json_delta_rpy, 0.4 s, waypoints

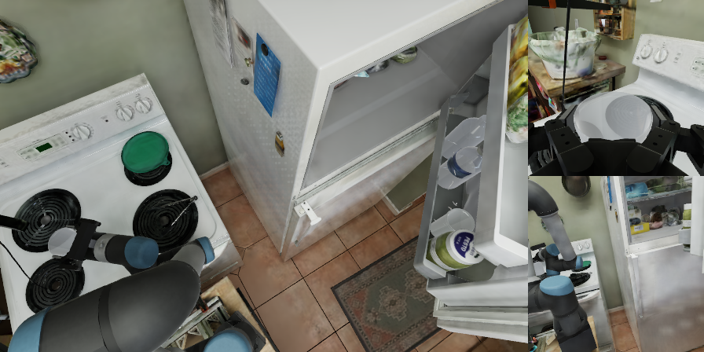R -112 548 234, -52 80 -29, 84 55 0, 77. Camera 152 13 1058, 30 28 -91, 67 -74 0

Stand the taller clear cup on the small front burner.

{"arm": {"position": {"x": -144.7, "y": 29.5, "z": -71.2}, "rotation": {"roll": 1.4, "pitch": 0.9, "yaw": 34.8}, "grip": 0.44}}
